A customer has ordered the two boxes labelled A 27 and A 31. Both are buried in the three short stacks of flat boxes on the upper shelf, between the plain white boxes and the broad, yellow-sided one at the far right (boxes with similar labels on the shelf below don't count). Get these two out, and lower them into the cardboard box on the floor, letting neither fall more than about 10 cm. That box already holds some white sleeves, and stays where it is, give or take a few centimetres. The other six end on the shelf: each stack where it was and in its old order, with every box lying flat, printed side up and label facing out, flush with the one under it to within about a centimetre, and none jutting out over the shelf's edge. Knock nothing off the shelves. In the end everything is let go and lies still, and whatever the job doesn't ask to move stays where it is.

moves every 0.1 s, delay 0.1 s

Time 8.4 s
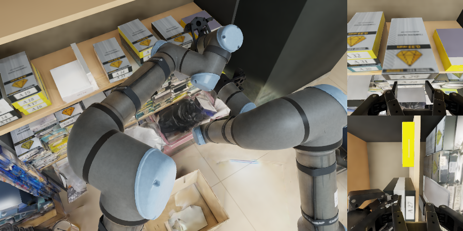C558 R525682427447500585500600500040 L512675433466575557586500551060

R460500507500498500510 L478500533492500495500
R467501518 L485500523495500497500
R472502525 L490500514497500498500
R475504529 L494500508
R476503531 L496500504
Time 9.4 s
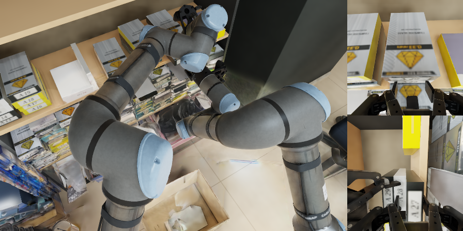C558 R509681438445499584500600501050 L507675441469580552586500551060

R497504503
R498504501
R498503500
R498503500
R499502500
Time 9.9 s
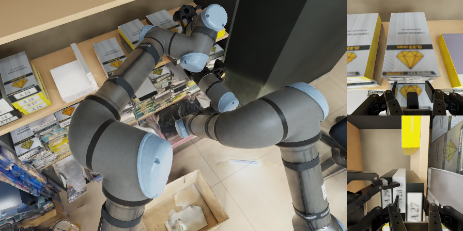C558 R508682439445499584500600501050 L507675442469580552586500551060

hold
hold
hold
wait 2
R500500500500500500460
R500500500500500500460
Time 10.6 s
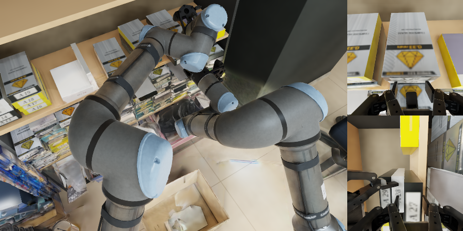C558 R508682439445500584500600500050 L507675442469580552586500551060

R500500500500500500460
hold
R500500500500500500461
R500499499500500500470
R500499499500500500470
